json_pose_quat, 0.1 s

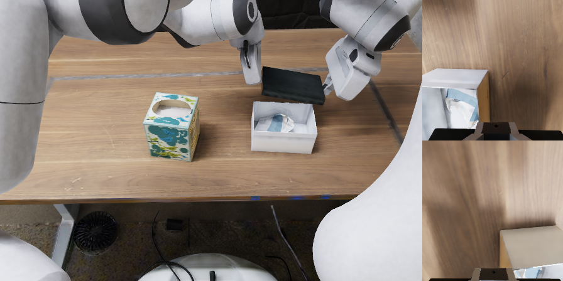R 550 -325 111, -5 43 -90, -99 12 12, 0. L 574 -144 135, -17 -29 -94, 98 -12 -14, 0. Camera -127 -16 695, 66 0 -76, -2 -100 -2
{"right": {"position": [0.550, -0.325, 0.111], "rotation": [0.122, -0.635, 0.740, 0.186], "gripper": 0.000}, "left": {"position": [0.574, -0.144, 0.135], "rotation": [0.053, 0.730, 0.662, -0.163], "gripper": 0.000}}

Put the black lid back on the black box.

{"right": {"position": [0.498, -0.304, 0.120], "rotation": [0.131, -0.642, 0.729, 0.200]}, "left": {"position": [0.517, -0.142, 0.136], "rotation": [0.065, 0.722, 0.669, -0.164]}}
